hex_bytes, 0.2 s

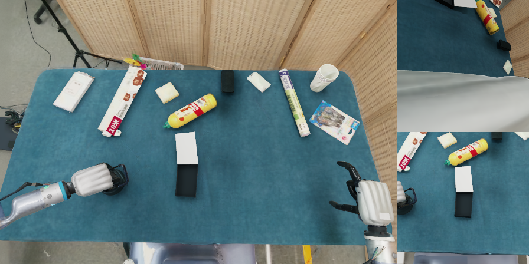R 389 656 106, -61 65 46, 8 -53 84, 104, tips -30 70 130, -37 163 128, -35 80 77, -48 80 63, -63 76 56. L -317 793 142, -2 100 6, 98 1 22, 23, tips 11 100 104, 33 121 130, 34 76 83, 44 79 65, 61 78 58. Camera 861, 0 93 37, 100 0 0

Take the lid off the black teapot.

80080080080080080000080080080080080080080080080080080080080080080080080080080D803809C8E800800800800800800800800800800800800800800800
